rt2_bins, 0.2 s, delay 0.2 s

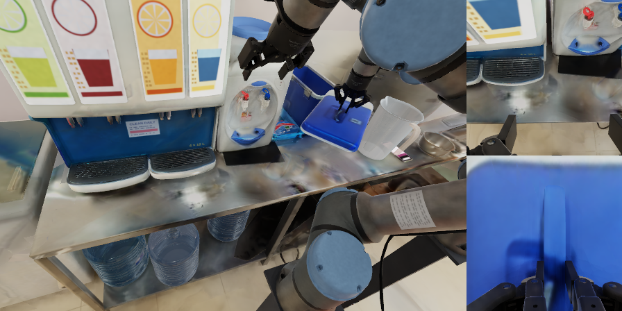R 499 -110 327, 12 -18 -98, -79 -62 1, 22. L 371 360 537, 48 1 -88, 0 -100 -1, 87. Camera -79 616 765, 65 -31 -69, -32 -94 12

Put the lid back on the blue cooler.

0 165 129 135 130 130 149 254 128 128 128 128 128 128 0
